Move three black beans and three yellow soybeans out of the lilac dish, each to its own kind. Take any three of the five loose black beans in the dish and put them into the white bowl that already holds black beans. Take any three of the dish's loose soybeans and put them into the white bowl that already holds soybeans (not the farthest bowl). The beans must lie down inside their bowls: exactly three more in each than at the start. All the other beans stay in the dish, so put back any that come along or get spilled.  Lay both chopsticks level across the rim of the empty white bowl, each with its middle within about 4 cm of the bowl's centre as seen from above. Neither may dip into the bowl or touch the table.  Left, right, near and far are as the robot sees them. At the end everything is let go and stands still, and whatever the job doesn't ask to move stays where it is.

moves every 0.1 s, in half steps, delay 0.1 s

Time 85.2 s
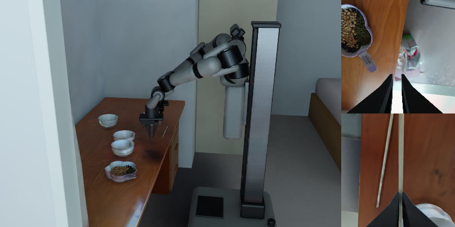C521 R484695753500600500400500496004e554602788 L478666617500600499600500499010e554572595

R451478589502520500500
R452486593502518500500
R453492586500514500500
R459500573498510500500
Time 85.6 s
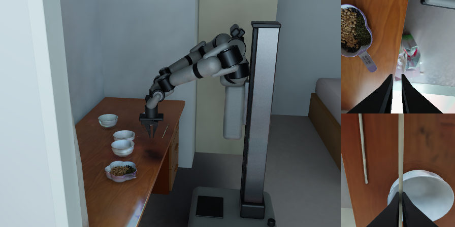C521 R475692771501600502400501509004e554601788 L478666617500600499600500499010e554572595

R464506558498508500500
R472514541498506500500
R477516532500506500500
R484522517
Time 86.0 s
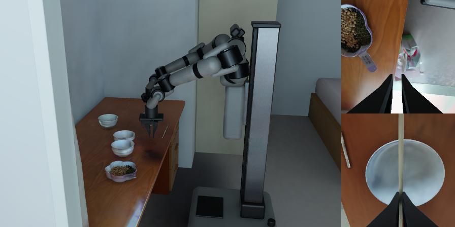C521 R470693783502600500401501517004e551604787 L478666617500600499600500499010e554572595

R489526506
R492526499
R490524500
R488510500
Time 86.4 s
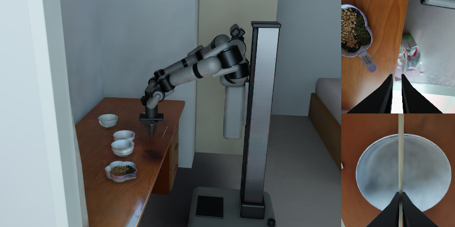C521 R470699784503600500402503518004e550607786 L478666617500600499600500499010e554572595

R488500500
R490496502
R490496502
R490496502
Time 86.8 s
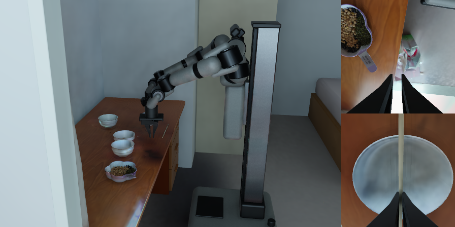C521 R469700784503600500402503518004e549608786 L478666617500600499600500499010e554572595

R494498501
R496498501
hold
hold
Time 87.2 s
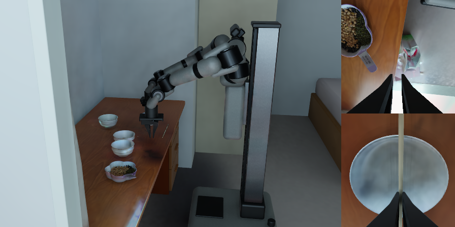C521 R468699785501600500401501517004e549608786 L478666617500600499600500499010e554572595

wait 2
R495480497
R493458495
R488468488
R481486483
R490512485
R500524488
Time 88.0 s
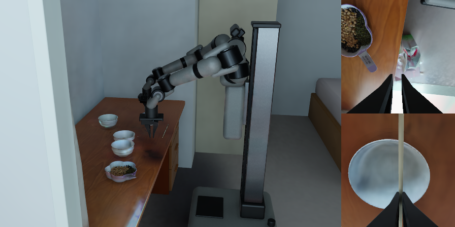C521 R465694782500600501401500516004e548607785 L478666617500600499600500499010e554572595

R506526499
R504524501
R500514502
R499504496
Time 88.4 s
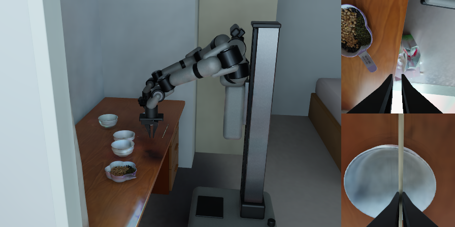C521 R465699782501600501401501517004e547609784 L478666617500600499600500499010e554572595

hold
hold
hold
R500498500500500502513
R500498500500500502513
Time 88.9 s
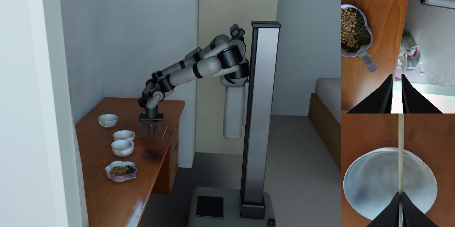C521 R465700782501600501401501517007e547610784 L478666617500600499600500499010e554572595

R500500500500500500510
hold
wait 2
R502476500
R502450498
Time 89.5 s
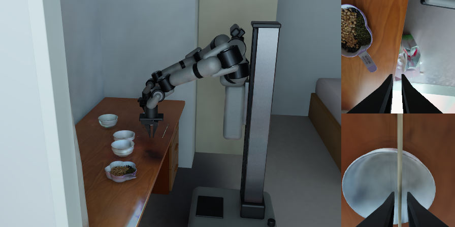C521 R465699781501600501401501517016e547609785 L478666617500600499600500499010e554572595

R527444478500500500510
R550452458500502500510
R571488438498502498506
R577510437
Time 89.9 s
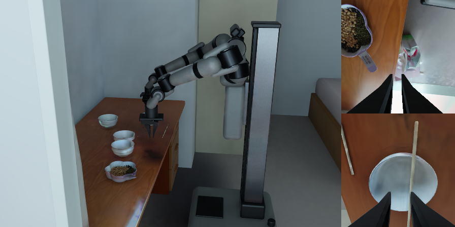C521 R471690775500600501401500516024e552602787 L478666617500600499600500499010e554572595

R581518437
R581516433
R571514438
R568516443
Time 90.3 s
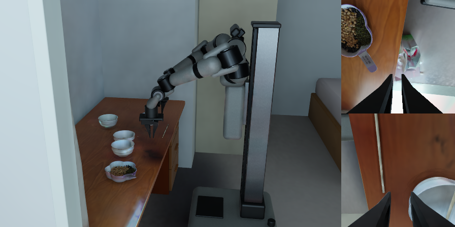C521 R486693761500600500401500517024e557600789 L478666617500600499600500499010e554572595

R548532460500502500500
R536548472
R521560489
R511560494
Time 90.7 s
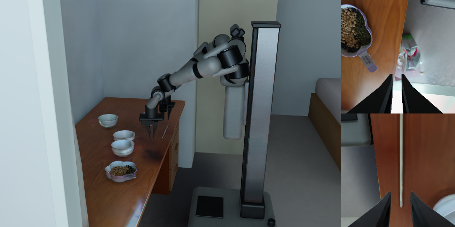C521 R494699754500600500402500518024e559602790 L478666617500600499600500499010e554572595

R504546499
R502532498
R497516496
R500508498
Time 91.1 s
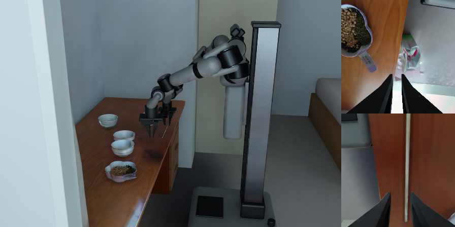C521 R496707754501600500402501518024e557607789 L478666617500600499600500499010e554572595

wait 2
R495504497
R491508495
R491510493
R493508493
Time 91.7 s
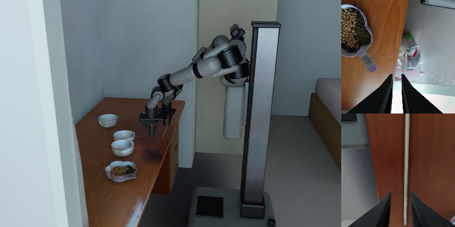C521 R495708753501600500402501518024e556608789 L478666617500600499600500499010e554572595

R491508493500498500500
R491504497
R493506497
R495508497
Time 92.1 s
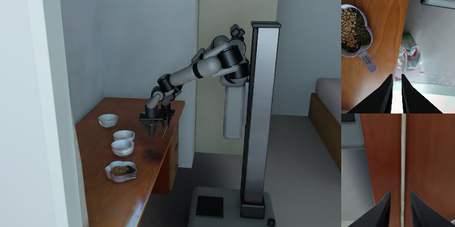C521 R494709752501600500401500517024e555610788 L478666617500600499600500499010e554572595

R495512495
R497508494
R499508496
R498510500
